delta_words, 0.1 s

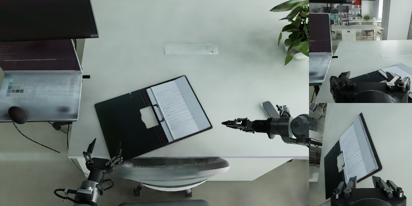R 304 976 411, -71 63 31, 67 74 3, 40. L -170 861 298, 12 27 95, 99 1 -13, 89. Camera 1095, 0 88 47, 100 0 0

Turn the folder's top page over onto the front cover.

R left 14 down 43 away 28 tipnear 9 ccw 1 tipleft 7 close 16
